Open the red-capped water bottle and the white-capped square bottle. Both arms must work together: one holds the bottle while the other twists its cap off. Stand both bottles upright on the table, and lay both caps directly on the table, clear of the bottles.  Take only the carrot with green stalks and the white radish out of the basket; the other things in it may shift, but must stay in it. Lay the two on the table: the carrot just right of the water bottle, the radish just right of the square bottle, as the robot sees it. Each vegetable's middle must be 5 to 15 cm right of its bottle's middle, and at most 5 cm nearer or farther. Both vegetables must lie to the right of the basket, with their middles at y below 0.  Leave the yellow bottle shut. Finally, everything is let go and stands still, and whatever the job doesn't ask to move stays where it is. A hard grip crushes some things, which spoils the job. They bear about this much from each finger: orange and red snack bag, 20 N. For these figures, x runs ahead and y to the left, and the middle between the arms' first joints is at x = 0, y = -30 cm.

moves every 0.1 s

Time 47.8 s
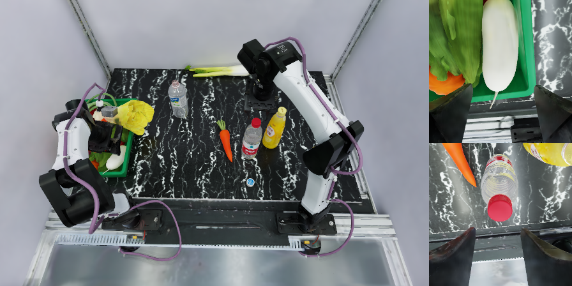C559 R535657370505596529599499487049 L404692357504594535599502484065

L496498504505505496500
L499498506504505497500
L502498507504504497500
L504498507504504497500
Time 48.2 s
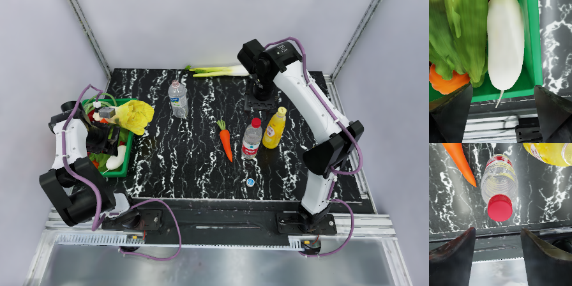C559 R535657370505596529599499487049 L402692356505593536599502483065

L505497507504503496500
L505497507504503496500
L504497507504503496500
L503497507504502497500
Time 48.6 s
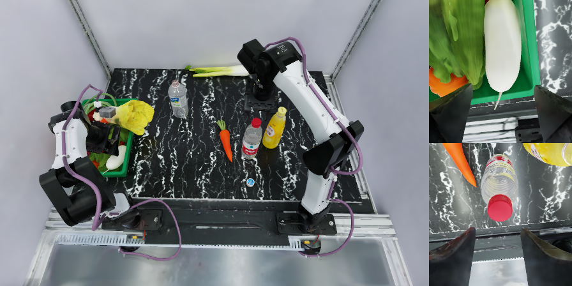C559 R535657370505596529599499487049 L403692357507593537598500481065

L502497506503501498500
L501497505
L499497504
L498497503
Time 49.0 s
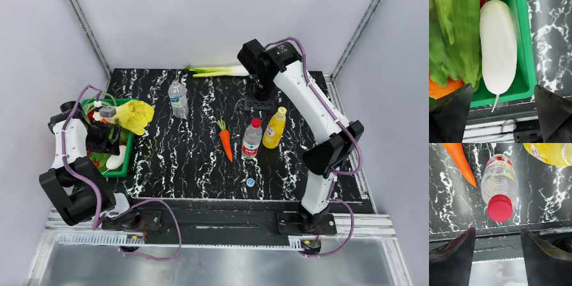C559 R535657370505596529599499487049 L404692357510592538598498480065

L498497503
L497497503
L497497503
L497498503
L497498503
L498498502
L498499501
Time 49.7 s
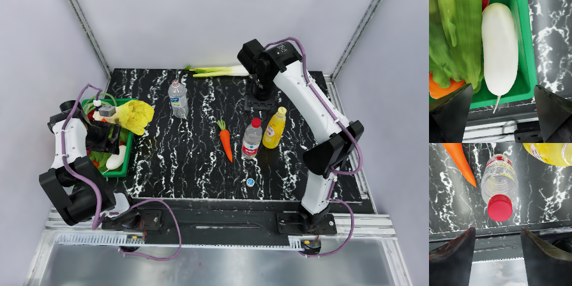C559 R535657370505596529599499487049 L403691358509592539598498480065

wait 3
L500503498497499500500
L499506497494499499500
L499509496492498498500
L500510494490498497500
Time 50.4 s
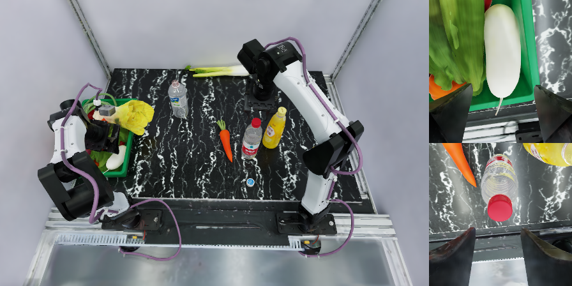C559 R535657370505596529599499487049 L402693359510593536598497481065

L501510491489497497500
L502509489489497497500
L503509488488496497500
L504510488487496496500
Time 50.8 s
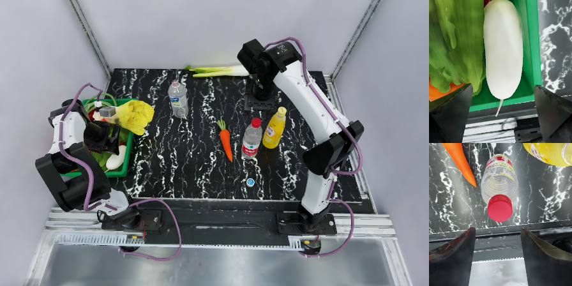C559 R535657370505596529599499487049 L402695358511595529598493482065

L504510488487496496500
L503510488487496496500
L504510487487496496500
L504508487488496496500
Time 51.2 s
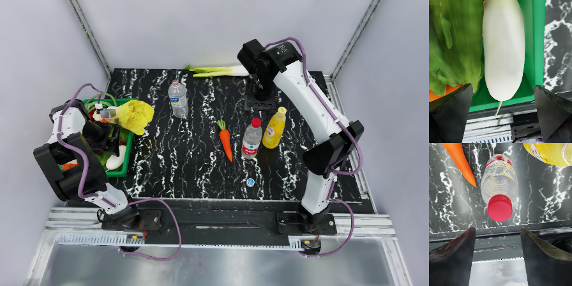C559 R535657370505596529599499487049 L401698358514597521598489486065

L505508488490497497500
L505508488492498498500
L505509489494498499500
L505510489494498499500
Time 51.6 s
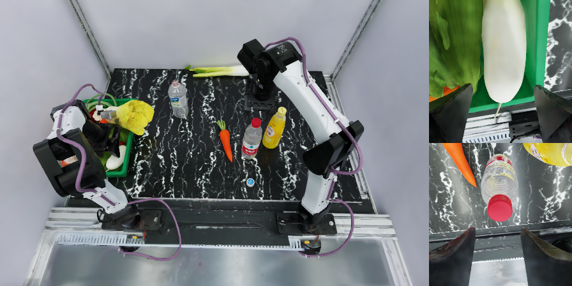C559 R535657370505596529599499487049 L401700357515597518598488487065

L505513489494498499500
L505516488494499498500
L506518488494499498500
L506519486494499498500
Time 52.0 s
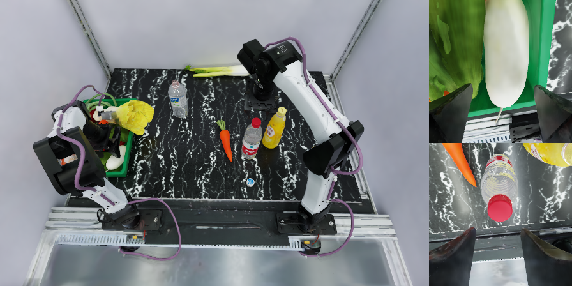C559 R535657370505596529599499487049 L401702358515597517598487488065

L507518487494499498500
L506518487494499499500
L507518488494499499500
L507518487494499499500
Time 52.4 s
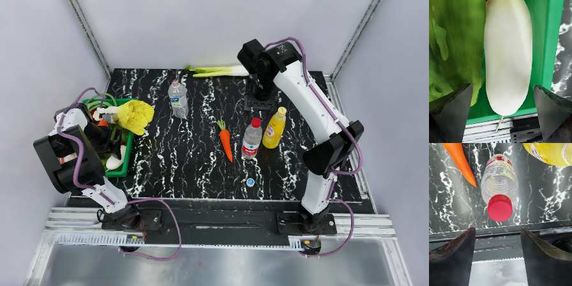C559 R535657370505596529599499487049 L401704358515597517598487488065

L507518486494499498500
L507518487495499498500
L507517487495499498500
L507515487495499498460
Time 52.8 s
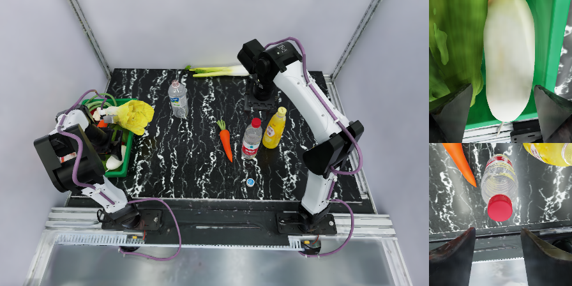C559 R535657370505596529599499487049 L401707358515598517599487488060

L507514487495499498460
L507513487494500498460
L507512487494500498460
L506512487494500499460
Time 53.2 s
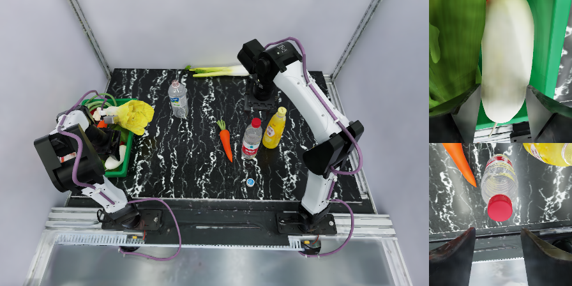C559 R535657370505596529599499487049 L401707357515597517598487489046

L500500500500500500460
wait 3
L501489500
L501479500
L500462500
L501449498
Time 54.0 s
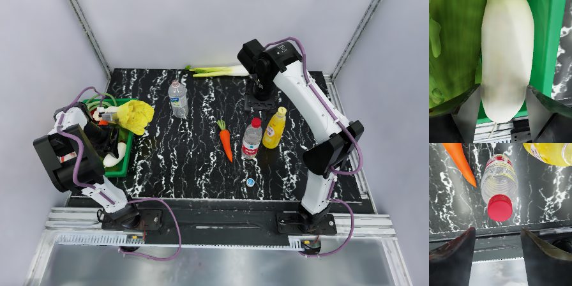C559 R535657370505596529599499487049 L400702359514597518599488488046

L503458495
L506472490
L507485487497500498490
L506490489497500499490
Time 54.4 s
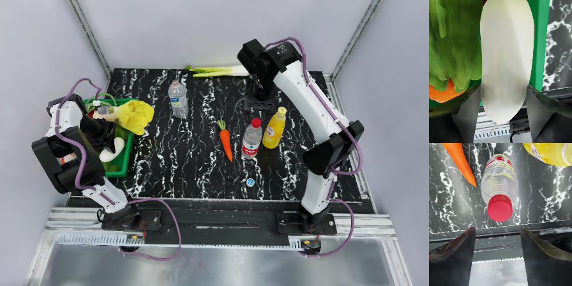C559 R535657370505596529599499487049 L400696360514597518599488488046

L505490492
L504490494
L503491496
L502493497
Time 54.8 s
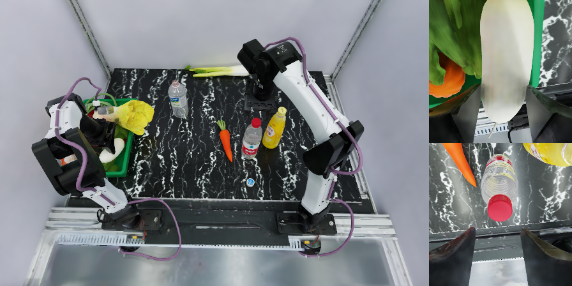C559 R535657370505596529599499487049 L401694358515597517599487489046

L501496499
hold
hold
hold
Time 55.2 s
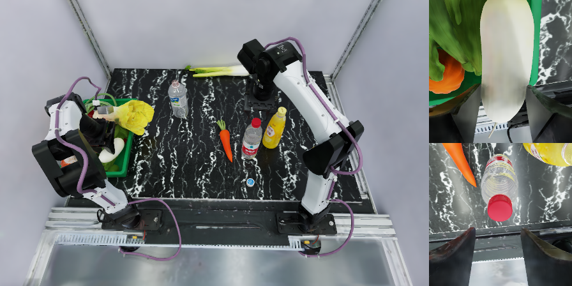C559 R535657370505596529599499487049 L401693358514598517599488488046

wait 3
R501510500494500500500 L500486500
R501520500489500501500 L500471500
R501521500489500501500 L500471500
R500526500486499501500 L514474496499502499490
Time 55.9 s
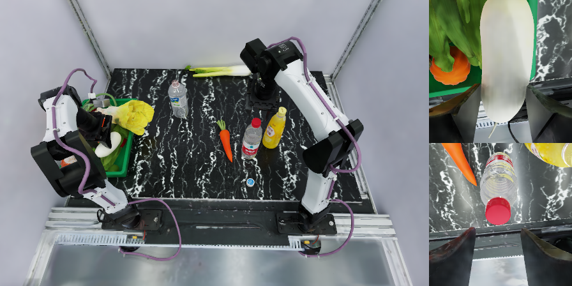C559 R536659371503597525599501485049 L400686360513597520599490488046

R498528498484498500500 L529481490497503497490
R497526497485497501500 L535482489496503497490
R498522496487498500500 L539483495499502498490
R499516495490498500500 L541488500
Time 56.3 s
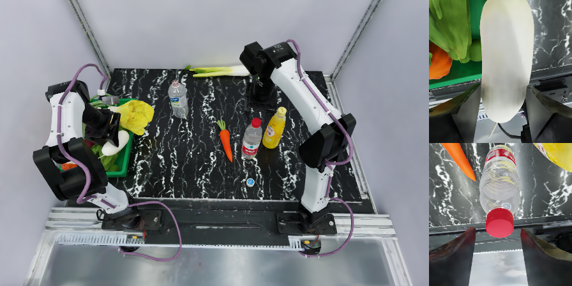C559 R535664371501599516599501485049 L411681358515597516598487483046

R500512494492498499500 L544494503500500499490
R501512494492498499500 L534497503
R501512495493498498500 L531502507501497499490
R502512495493499498500 L531505513502496500490
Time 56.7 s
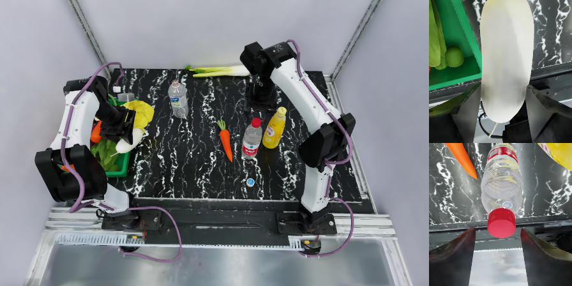C559 R535664371500599514599502486049 L423679360516597516597487480046

R502511495493499498500 L535507520504497501490
R502511495493499498500 L530508519504497501490
R502510495494499498500 L527511523505496501490
R502507494495499498500 L526514527505495501490
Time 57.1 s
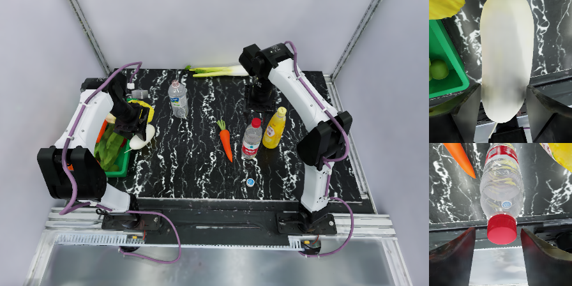C559 R535667371501599511599501486049 L433679363516597519597488479046

R502502494497500499500 L531517531506496501490
R502499495 L527516527505497501490
R502498496 L527516529506496500490
R503498496 L527516531506495501490
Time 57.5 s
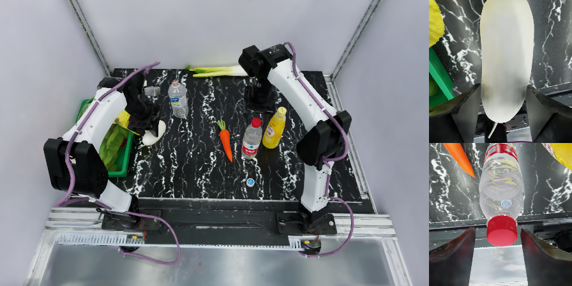C559 R535668371501600510599500487049 L443682370515596524597490479046

R503498496 L532518535507496501490
R503498496 L527515531506497501490
R502498496 L527512534509496500490
R503498496 L528509538510496500490
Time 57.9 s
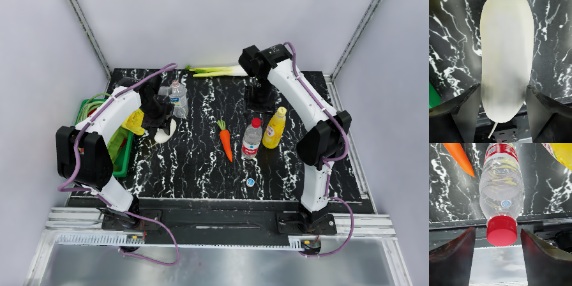C559 R535668371501600510599500487049 L452686375514596526597491479046

R503498496 L534511541511497500490
R502498496 L529511536510497500490
R502498496 L528512536510497501490
R502498496 L527511538510496501490
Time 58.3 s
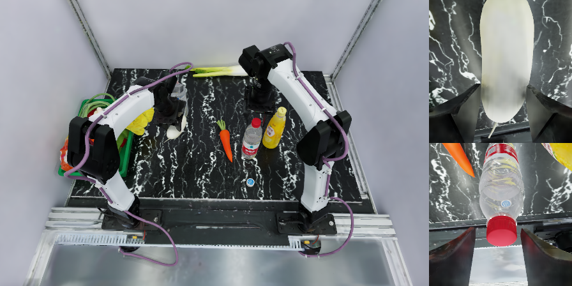C559 R535668371501600510599500487049 L462690382513594531598493479046

R502498496 L532512543511497501490
R502498496 L527512538510497500490
R502498496 L526512538510497500490
R502498496 L525511541511497501490
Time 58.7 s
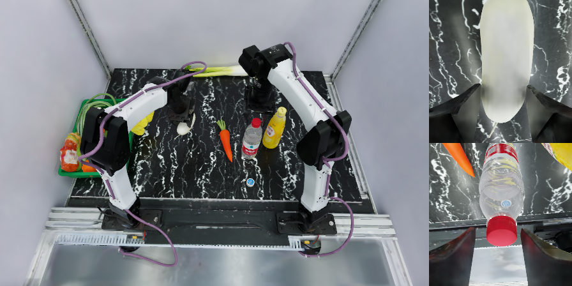C559 R535668371501600510599500487049 L470693389512593536598495479046

R502498496 L530511547512497501490
R502499496 L526511540511498501490
R502498496 L523513540510498500490
R502498496 L521513542511497500490
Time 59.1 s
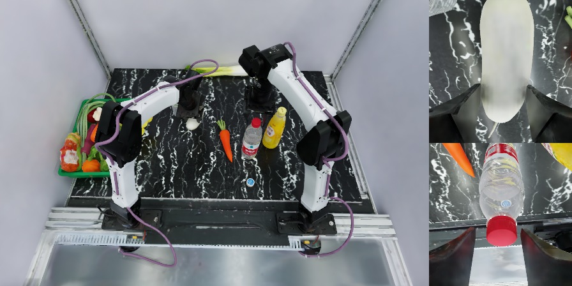C559 R535668371501600510599500487049 L479697398511591541598498479046

R502498496 L524513549512497500490
R502498496 L521512542511497500490
R502499496 L518516541511498500490
R502498496 L513517539511498499490
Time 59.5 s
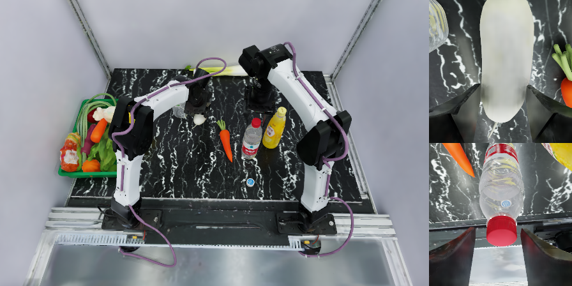C559 R535668371501600510599500487049 L485702408510588546598499480046

R502499496 L511517542512498499490
R502499496 L510517539511498499490
R502499496 L508513535511498499490
R503499496 L505511529510498499490
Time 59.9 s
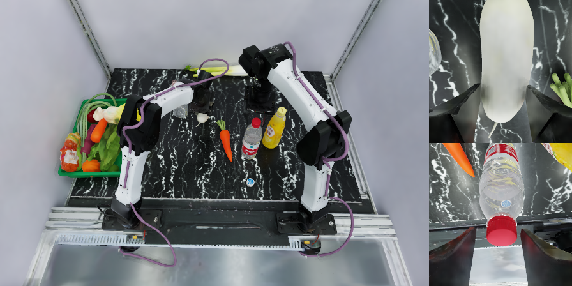C559 R535668371501600510599500487049 L488708414510586551598500481046

R503499496 L503509524509498499490
R503499496 L501509521508499500490
R502499496 L500512518506499500490
R502499496 L498514515505499500490
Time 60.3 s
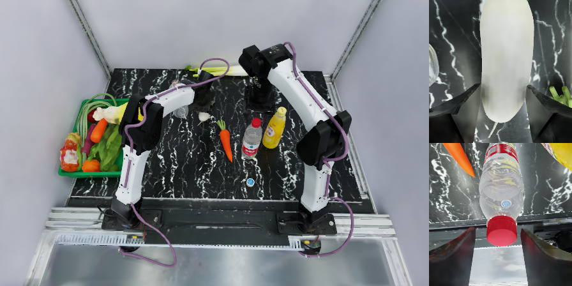C559 R535668371501600510599500487049 L489709417511584554598499481046

R503499496 L498514513505499501490
R503499496 L497514512504499501490
R502499496 L496516510504499501490
R502499496 L495517508503499502490
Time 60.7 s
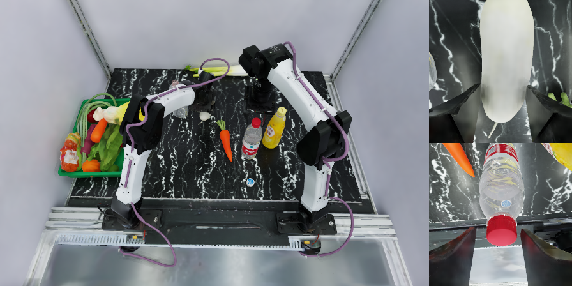C559 R535668371501600510599501487049 L490710419512582556598499482046

R503499496 L495516507503499502490
R503499496 L494515506
R503500496 L494515505
R502500496 L494515505
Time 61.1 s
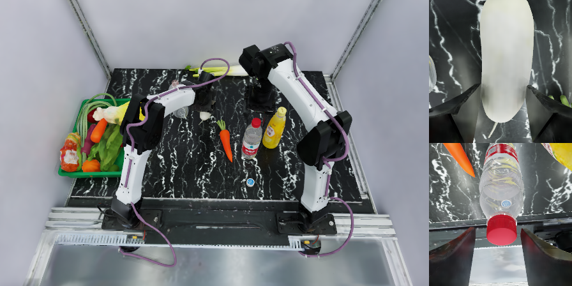C559 R535667371501599510599501487049 L490710419512582557598499482046

R502500496 L494515504
R502500496 L494513504
R502500496 L496508504
R502500496 L498502504
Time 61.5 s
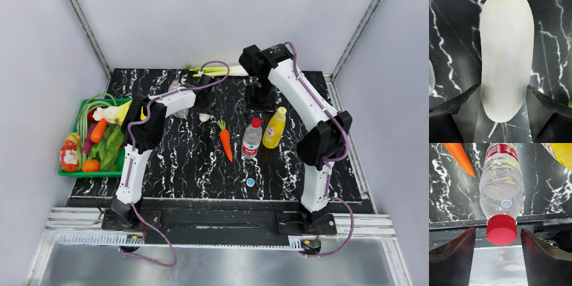C559 R535667371501599510599501487049 L489713420510581557598500482046

R502501496 L499502501
R503501496
R503501496 L499501499
R503501496 L499501498
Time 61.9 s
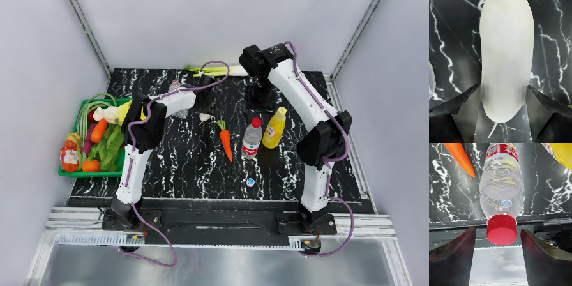C559 R535667371501599510599501487049 L489713421510581558598501482046

R502501496 L499502498
R502501496 L499501498
R503501496 L499501498
R503501496 L499501498
R503501496 L499501498
R502501496 L499501498
R502501496 L499501498
R502501496 L499501498
R503501496 L499501498
R503501496 L499501498
R502501496 L499501498
R502501496 L499501498
R502501496498500498460 L499501498499500500523
R502501496498500498460 L499501498499500500523
R503500496498500498462 L499501498499500500522
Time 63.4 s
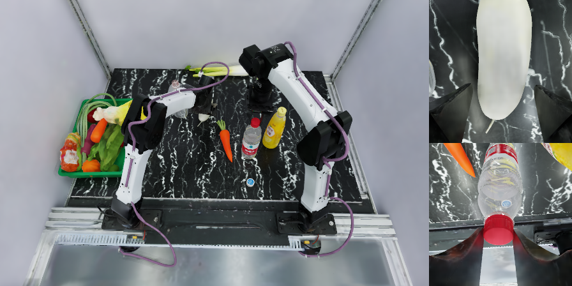C559 R535667371501599510599501487030 L489714419509582557598501482066

R503501496498500498470
R503501496498500498470 L502496504
R502500496498500498470 L502496504
R503500496 L502496504
R502495495499500500490 L503481504
R502490494500500502490 L503466504
R502490494 L503465504
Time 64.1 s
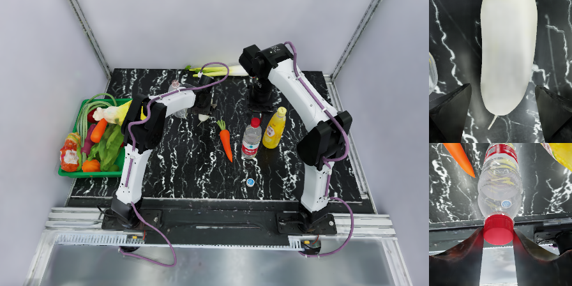C559 R535667371501599510599501486030 L488713419508583555598502482067

R502476491502500508490 L507450495506507498521
R502463489504501515490 L509440483510513499521
R497451487505501522490 L505430465513519499515
R492445486505501527490 L501421455517523497500
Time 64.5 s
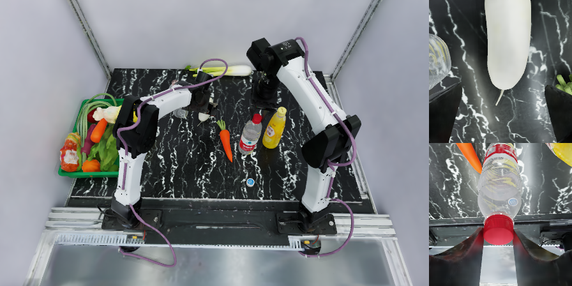C559 R536659371491598516598512484030 L486703412512581557596504474088

R490459486503499521490 L506437467515519496500
R482475487498497519490 L502449475515518496500
R477487490494496518490 L499463480514517497500
R471490494493497520490 L490475470512517499500
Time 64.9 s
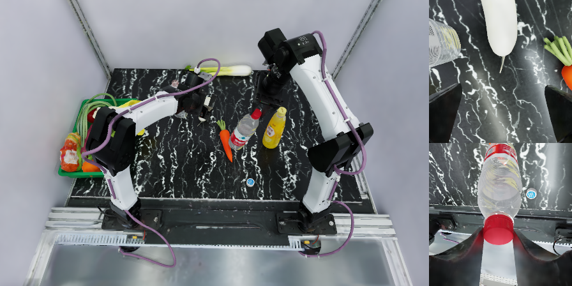C559 R532652368475595517595528484030 L483692402522575562591507459088

R475491498495498517490 L493472477511514498500
R473501505495498517490 L497464479515514496500
R470511511495498517490 L497465478517515495500
R466521517494499518490 L492472467516516497500
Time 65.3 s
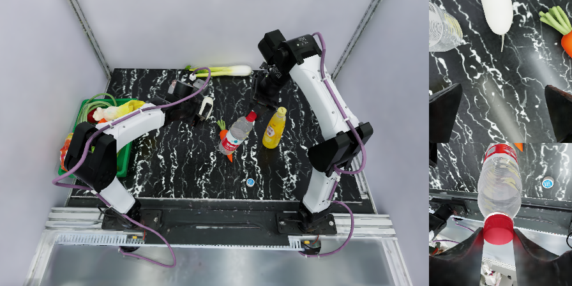C559 R529652365466594508592535482030 L478687392530571564585511449088

R469518522498499517490 L496474476514514497500
R466520532503499519490 L503473477515514496500
R464524542507500521490 L508479473516515497500
R462530546508500521490 L508486462515516498500
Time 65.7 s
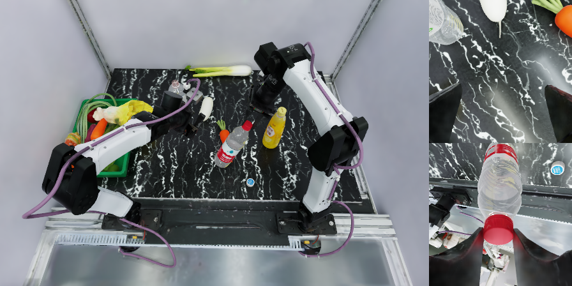C559 R526661362462592495590536475030 L474685382537565567579516441088

R465520545511500520490 L517489460517518498500
R468509544514499518490 L526490464519518497500
R472500540515499516490 L529495470518516498500
R475498537515499515490 L522494483514511498500
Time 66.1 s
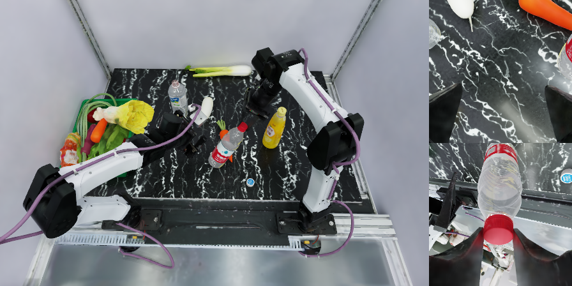C559 R523665365458590494588540474030 L479687369548559566568523430088

R477498535514499513490 L520492493514507497500
R478499534513499513490 L519490500514505496500
R480499533513499512490 L520494499513505496500
R483499531513500510490 L521494497512505496500
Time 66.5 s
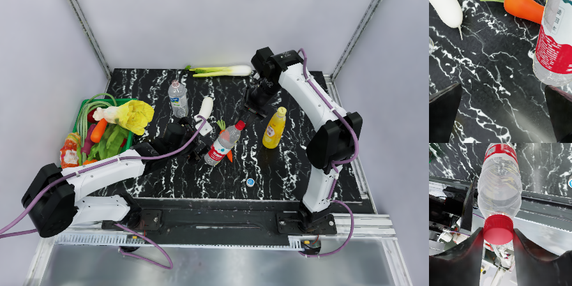C559 R521665367453588495586545475030 L484689365553554566561530427088

R486498528513500508490 L519492500511504495500
R488497524512500507490 L516493501509503496500
R490496521511500505490 L514494501508502496500
R492497517509500504490 L514494501508502497500
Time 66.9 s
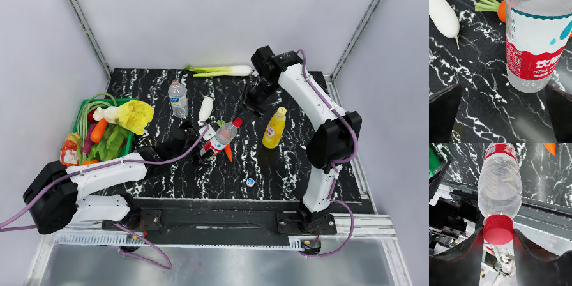C559 R519665371449586500584550477030 L487690364555550567559533426088

R494497514508500503490 L514495499507502497500
R496498510506500502490 L513496499507503497500
R498499506504500501490 L510494500506502496500
R499499502 L508493502505501496500
